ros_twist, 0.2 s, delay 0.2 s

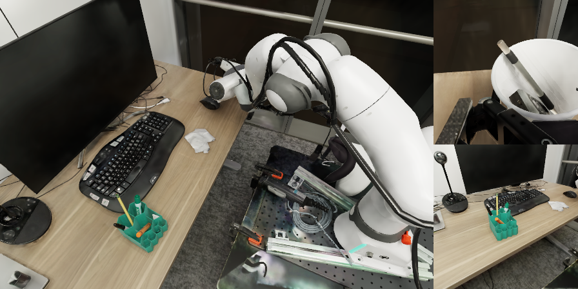R 605 -527 69, 1 -88 -48, -100 0 -1, 80. Camera 257 453 831, 29 -57 -77, -89 -45 0

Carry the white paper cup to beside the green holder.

twist: {linear: {x: 0.002, y: 0.001, z: 0.099}, angular: {x: 0.00, y: 0.00, z: 0.00}}
gripper: {position: 0.080}
